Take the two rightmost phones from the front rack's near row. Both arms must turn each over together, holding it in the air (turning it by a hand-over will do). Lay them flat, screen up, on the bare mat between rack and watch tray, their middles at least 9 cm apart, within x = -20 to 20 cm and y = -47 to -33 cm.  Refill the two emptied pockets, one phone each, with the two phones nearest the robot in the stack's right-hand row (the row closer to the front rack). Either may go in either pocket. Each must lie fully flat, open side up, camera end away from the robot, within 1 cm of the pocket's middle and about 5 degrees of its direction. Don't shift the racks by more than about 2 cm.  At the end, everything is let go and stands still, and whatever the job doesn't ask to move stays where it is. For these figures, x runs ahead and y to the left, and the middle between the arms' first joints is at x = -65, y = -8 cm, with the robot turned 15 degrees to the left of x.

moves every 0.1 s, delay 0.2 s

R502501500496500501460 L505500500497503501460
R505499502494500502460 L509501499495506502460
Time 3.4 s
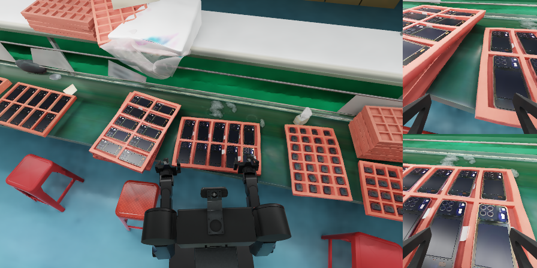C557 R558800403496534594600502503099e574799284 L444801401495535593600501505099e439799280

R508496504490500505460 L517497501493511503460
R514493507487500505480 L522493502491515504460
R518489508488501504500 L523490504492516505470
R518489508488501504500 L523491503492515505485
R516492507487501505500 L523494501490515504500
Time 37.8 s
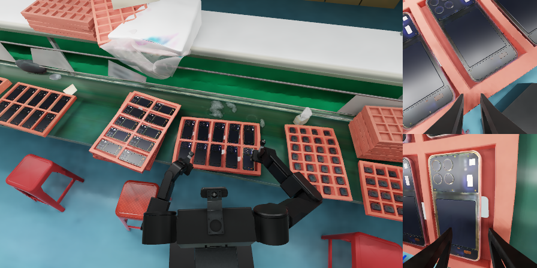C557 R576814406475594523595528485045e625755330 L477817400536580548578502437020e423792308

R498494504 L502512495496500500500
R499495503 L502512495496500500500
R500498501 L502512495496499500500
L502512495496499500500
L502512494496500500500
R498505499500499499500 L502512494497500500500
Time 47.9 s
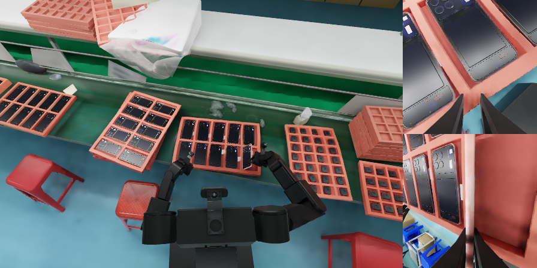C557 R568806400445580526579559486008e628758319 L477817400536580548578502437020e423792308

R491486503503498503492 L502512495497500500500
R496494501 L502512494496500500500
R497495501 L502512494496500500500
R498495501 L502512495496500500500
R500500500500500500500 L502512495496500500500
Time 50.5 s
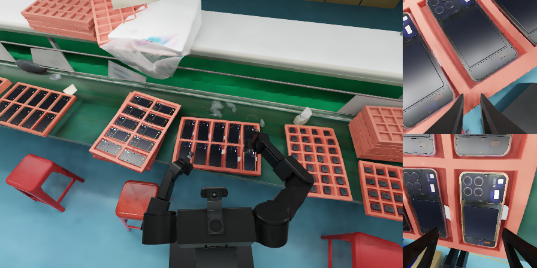C557 R570805415483599501598517488080e616746349 L477817400536580548578502437020e423792308

R509517506494500491500 L502512495497500500500
R507514502496500494500 L502512495496499500500
R505513499497501497500e495492508 L502512495496500500500
R505509500e498490506 L503512495497500500500
R508508500 L502512494496500500500
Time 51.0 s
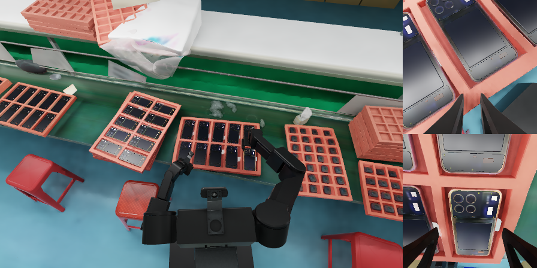C557 R571810420497600492599502489080e607740359 L477817400536580548578502437020e423792308

R506510499 L502512494496500500500
R503512497 L502512495496500500500
R502513497e497497504 L502512495496500500500
R502511496e498496503 L502512495496500500500
R506506497 L502512495496500500500
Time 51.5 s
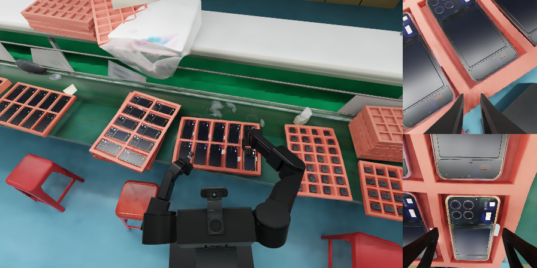C557 R571813421497600492599502488080e606738361 L477817400536580548578502437020e423792308

R504500502 L502512495497500500500
R503501501 L502512495496500500500
R503503499 L502512495496500500500
R503503499 L502512495496499500500
R502502499 L502512495496499500500
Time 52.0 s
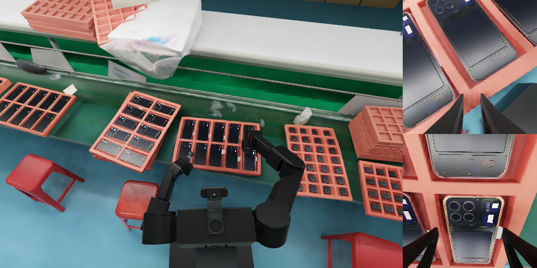C557 R572815420499600491599500488080e605737362 L477817400536580548578502437020e423792308

R502502499 L503512494496500500500
L502512495497500500500
L502512495496500500500
R501505499 L502512495496500500500
R502509499 L502512495496500500500
R501506499 L502512495496500500500
R500507498 L502512495496500500500
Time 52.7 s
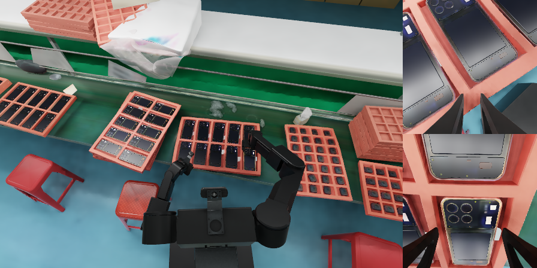C557 R572815421499600492599500488080e605737362 L477817400536580548578502437020e423792308

R499509498e496498504 L502512495496500500500
R499510497e495498504 L502512495496499500500
R500507498 L502512495496500500500
R499501503 L502512495496500500500
R499501502 L502512495496500500500
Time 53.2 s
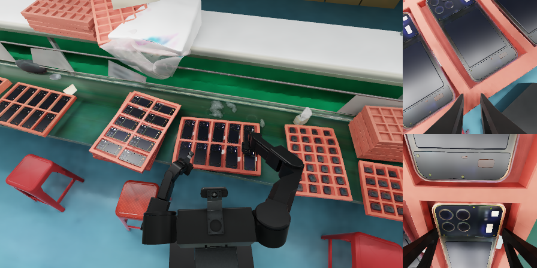C557 R573820419499600491599500488080e604738362 L477817400536580548578502437020e423792308

R499502500 L502512495496500500500
R499503499 L502512495496500500500
R498504498 L502512495496500500500
R498504498 L502512495496500500500
R498503498e498497503 L502512495496500500500
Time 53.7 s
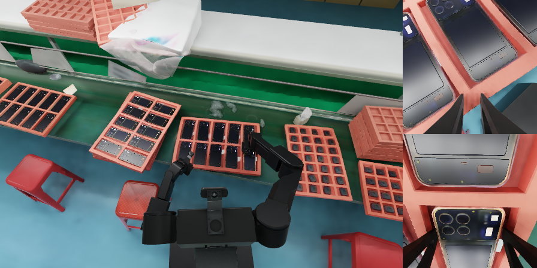C557 R573820420500600492599499488080e604738363 L477817400536580548578502437020e423792308

R498504497e498497503 L502512495496500500500
R500503497 L502512495496499500500
R499501498 L502512495496499500500
R499501498 L502512494496500500500
R499501498 L503512494496500500500
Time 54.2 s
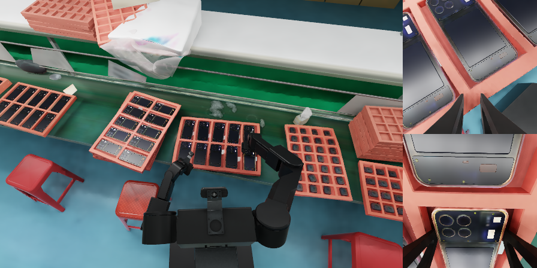C557 R573821420499600492599500488080e603737363 L477817400536580548578502437020e423792308

R499501498 L502512494496500500500
R499501498 L502512494496500500500
L502512495497500500500
L502512495497500500500
R500501499499499500460 L502512494496500500500
R501501499499499500460 L502512494496500500500
R500501499500500500460 L502512495496500500500
R500500500500500500460 L502512494496500500500
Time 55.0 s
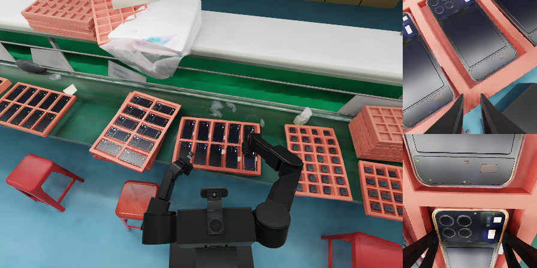C557 R573821420499600492599500489076e603737363 L477817400536580548578502437020e423792308

R500500499499500500460 L502512495496500500500
R501499499 L502512495496500500500
R500496500 L502512495496500500500
R500494500 L502512495496500500500
R501492499 L502512495496499500500
R500492499 L502512495496499500500
R498490499 L503512495496500500500
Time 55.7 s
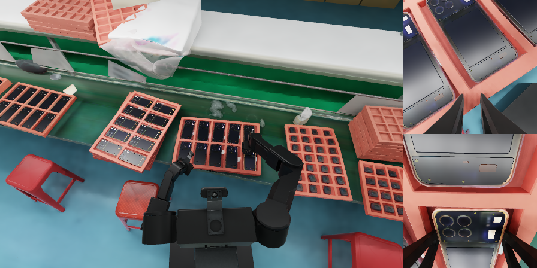C557 R573821420500600492599499488076e603737363 L477817400536580548578502437020e423792308

R498491499 L503512494496500500500
R498493499 L502512494496500500500
R498495499 L502512494496500500500
R498495499 L503512494496500500500
R498495499 L502512495496500500500
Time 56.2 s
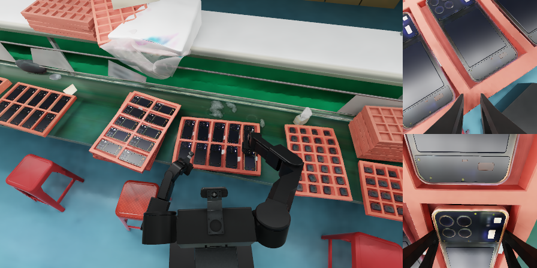C557 R573820420500600491599499488076e603736363 L477817400536580548578502437020e423792308

R498495499 L502512495496500500500
R498495499 L502512495496500500500
R498495499 L502512495496500500500
R498495501 L502512495496500500500
R499494503 L502512494496500500500
R499490503 L502512495496500500500
R500487503 L502512495496500500500
R499480503 L501500496496500500500
R499474503 L500488497496500500500
R499472504 L499474501499502501500
R501475505 L499460507504504501500
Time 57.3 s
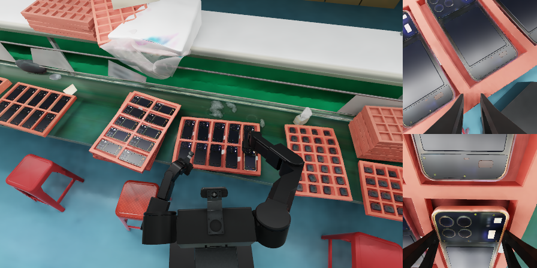C557 R572815419500599489599499488076e604734364 L476817398535583544578501437020e423791309

R502479504e506481501 L499451513507505501500
R501478504e506480502 L501454516510510504500
R501474506503500499490 L501465514511515507500e478480526
R495473507504501501490 L500474511510516509540e474476526
R491475505504502502490 L500476510510517509540
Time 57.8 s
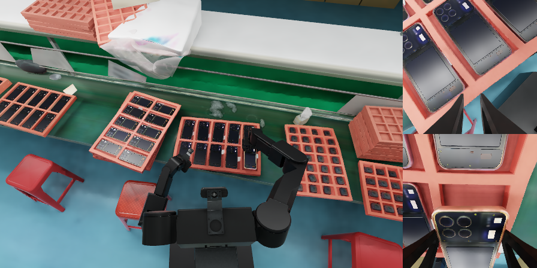C557 R571807420499599490599500488076e606728364 L473806400532584543569510428020e418787315

R487478506504503503490 L503475511510517508540
R483479507504503505490 L503477510509516509540
R480481509505503505490e498491503 L501478511509516510535
R477483510506503505490e495492505 L500478511510516510519
R477485510506503504490 L498479511510515510505
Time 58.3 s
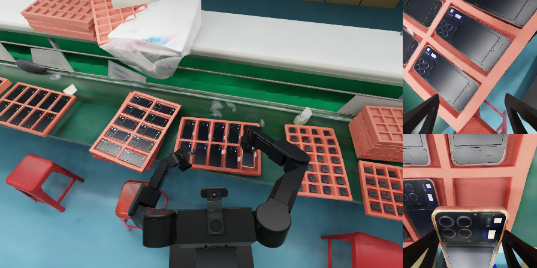C557 R566802419494600492598504481076e606726365 L472800402529585544541531414093e408777324

R473489507504503505490 L498481511509515510500e487476521
R470491507504502506490 L500480511509516510500e489475521
R470491507504502506490 L498479511509516510500
R472493504503503505490 L500481510508515509500
R473492505504503505490 L500482509508515510500
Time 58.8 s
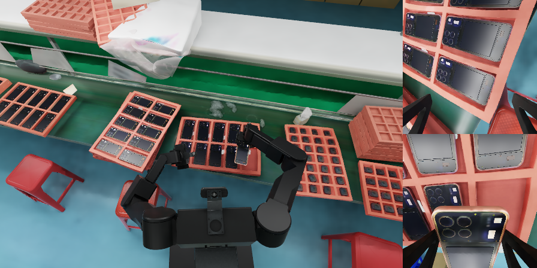C557 R557799422490599499596510475076e603726366 L470794405526584548509547412097e403767332

R472490506505503506490 L502482509508516510500
R472491505504503506490 L502482508507516510500
R472492504503503506490 L504482507507516511500
R471491505504503506490 L505483507507516511500
R471490506504503506490 L508483504506517510500
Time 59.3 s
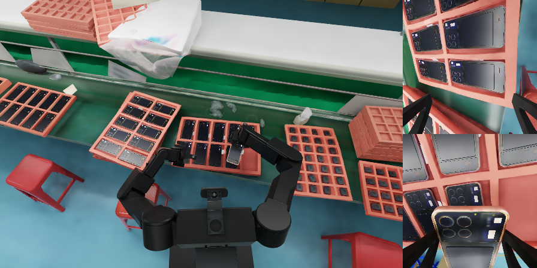C557 R549798423485599504594515469076e600729367 L468791407522584549478553418097e400759338

R472490505504503507490 L508484503506517511500
R473490505504504506490e490515501 L510484502506517511500
R473491504504504506490 L513483500506518511500e499464523
R472491506504503506490 L515484498505518511500e500459524
R472490505504503507490 L511485499505518513500
